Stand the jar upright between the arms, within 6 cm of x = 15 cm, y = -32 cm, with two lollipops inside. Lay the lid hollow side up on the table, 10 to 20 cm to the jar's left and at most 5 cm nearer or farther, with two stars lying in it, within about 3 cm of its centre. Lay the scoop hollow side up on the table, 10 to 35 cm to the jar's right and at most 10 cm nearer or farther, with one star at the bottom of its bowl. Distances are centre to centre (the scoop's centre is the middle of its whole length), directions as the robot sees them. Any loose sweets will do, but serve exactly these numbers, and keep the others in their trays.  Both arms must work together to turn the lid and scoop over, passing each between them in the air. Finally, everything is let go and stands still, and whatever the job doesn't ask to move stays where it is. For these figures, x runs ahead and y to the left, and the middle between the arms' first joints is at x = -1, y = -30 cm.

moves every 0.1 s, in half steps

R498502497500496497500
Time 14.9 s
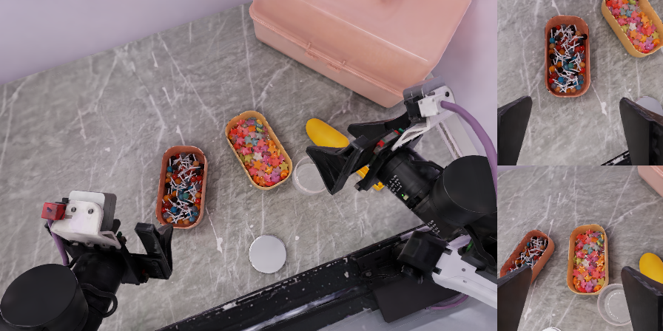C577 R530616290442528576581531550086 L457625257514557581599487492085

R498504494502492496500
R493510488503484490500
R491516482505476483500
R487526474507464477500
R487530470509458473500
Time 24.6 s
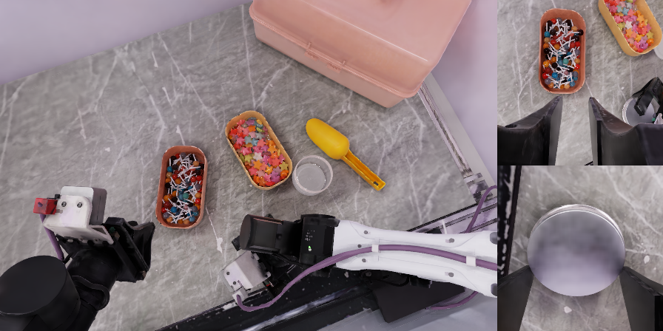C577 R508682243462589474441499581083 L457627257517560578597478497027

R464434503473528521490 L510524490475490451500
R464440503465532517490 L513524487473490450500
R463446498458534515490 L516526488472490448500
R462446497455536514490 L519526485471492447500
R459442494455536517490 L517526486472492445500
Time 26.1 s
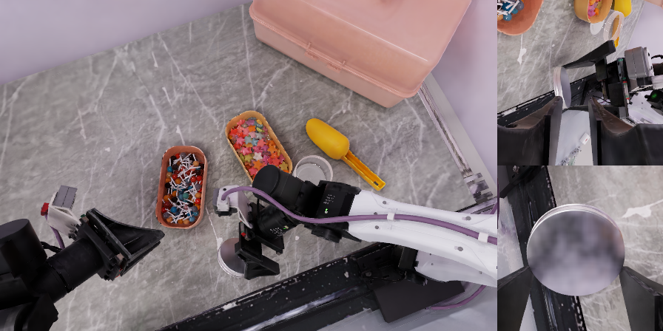C577 R494667242428554456497561579083 L458642252555562556545422543027

R458460505456538522490 L513502495482490445500
R455456510457538523490 L513502495480490445500
R455458510459538522490 L512502496481490444500
R457462510458540520490 L512500496481490444500
R459466512456540519490 L510500497481490444500
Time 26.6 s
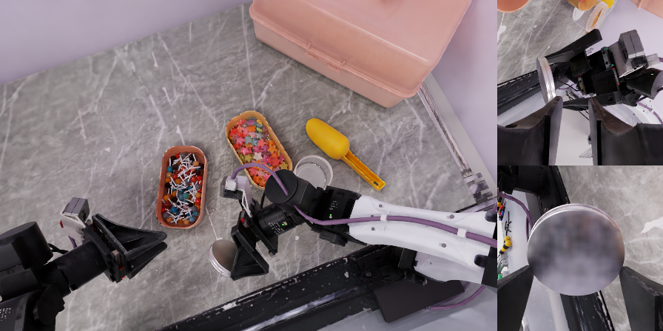C577 R490664242417539461510580559083 L460647251566553553517421558027

R458464515459542519490 L509498495482490445500
R455462517460544521490 L508496497482490445500
R458460515460544521490 L508496497481490444500
R458458515460544521490 L506494498481490444500
R460456516460544521490 L506494498484490447500
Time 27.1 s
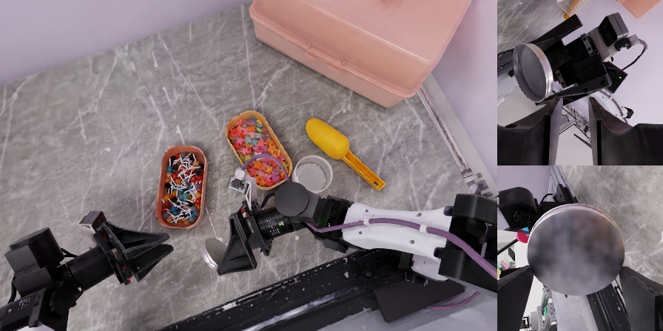C577 R485664242409529472519593532083 L461651250575541552490429570027

R461454518460546524490 L503490498485492451500
R462454520460546524490 L502486499491494459500
R465454520459548522490 L498482501494496467500
R467452523462548522490 L498480501499498476500
R471450525464546523490 L499480498499500483500
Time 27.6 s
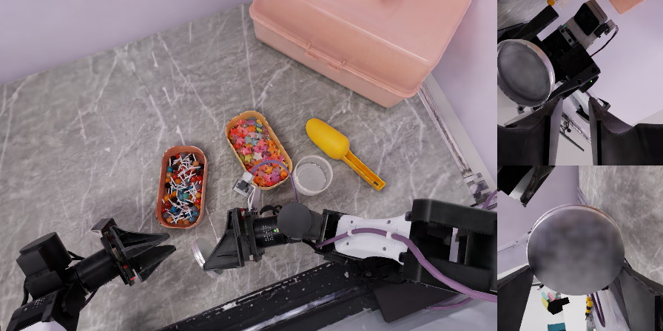C577 R479662241403521486521598504082 L461652250578532553476437574027

R477454526470540521490 L499482498502500486500
R479458529472538519490 L499484496500500487500
R483460526472538519490 L499486496500500487500
R486464524476534518490 L499488496500502490500
R489468521481530518490 L502492496501502494500
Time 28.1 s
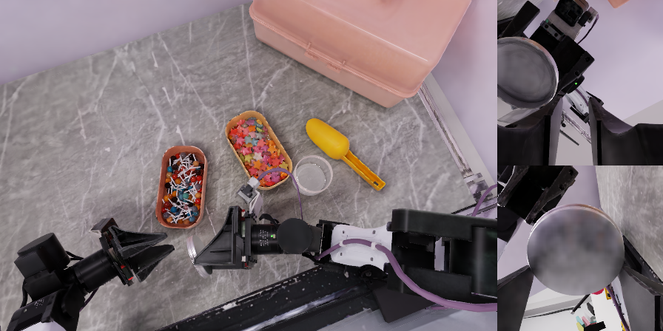C577 R475660242401517499517597484082 L461650250580528553473438573027

R494468522490524516490 L502496496
R497468522494518515490
R499470518498514514490
R501472517500512513490
R501472514503510513490
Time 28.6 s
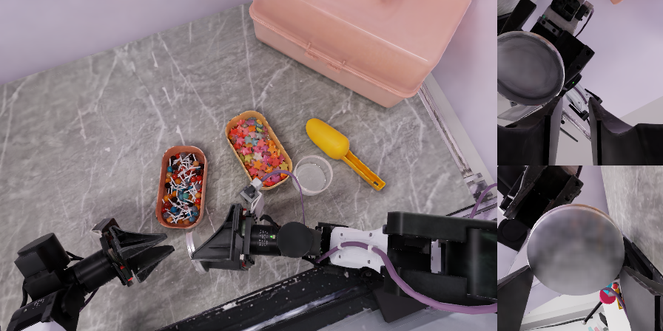C577 R475659243401515504514597479082 L461650250580527553472438573027

R501474512501508512490
R502480506502504509490
R501484502502502506490
R502490499
R500494497
